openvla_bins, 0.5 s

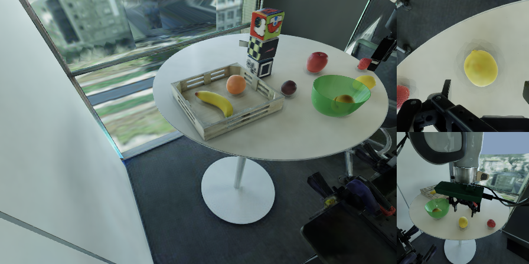R 593 -222 633, 7 68 73, -78 50 -39, 87. Camera 449, -7 -68 -73

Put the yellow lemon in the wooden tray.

130 149 154 128 128 128 251
